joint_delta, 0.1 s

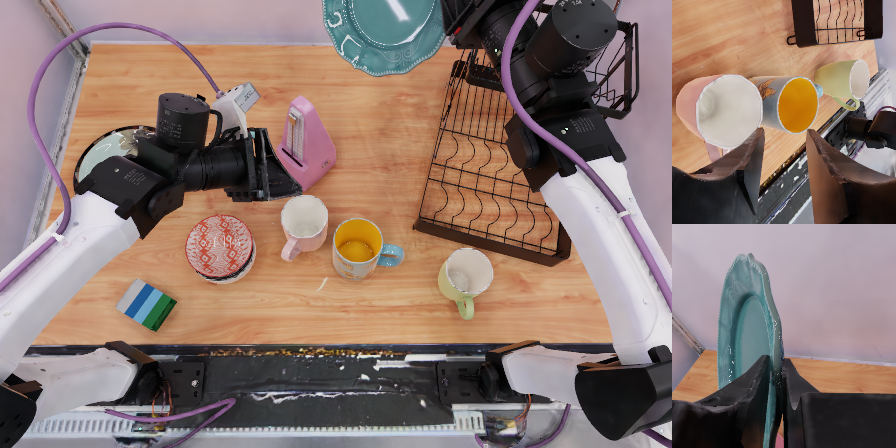R joints 15 81 82 6 -4 21, 443 -162 436, 94 33 11, 35 -88 -33, 7. L joints -28 77 65 -25 28 -33, 276 49 222, 39 -74 -55, -32 -66 67, 31. Camera -28 -12 819, 37 -2 -93, -1 -100 2

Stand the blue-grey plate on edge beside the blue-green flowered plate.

R516563675381742321493 L388528532305270619499
